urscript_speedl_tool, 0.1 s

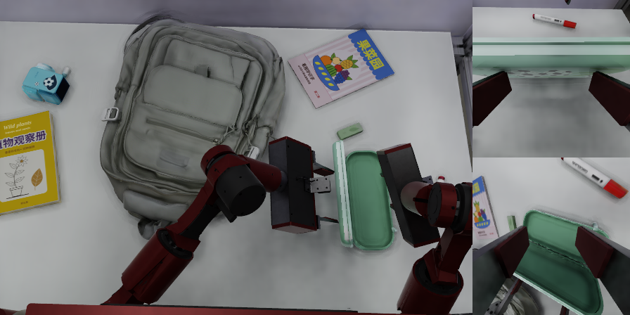R 293 853 252, 11 93 35, 29 30 -91, 55. L 177 891 248, 71 71 1, 1 1 -100, 92. Camera 969, 0 94 35, 100 0 0

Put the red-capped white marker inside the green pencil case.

speedl(in_tool([0.067, 0.040, 0.049, -0.17, -0.05, -0.75]), a=5) # right
rq_move(101) # right
speedl(in_tool([0.000, 0.000, 0.000, 0.00, 0.00, 0.00]), a=5) # left
rq_move(1) # left
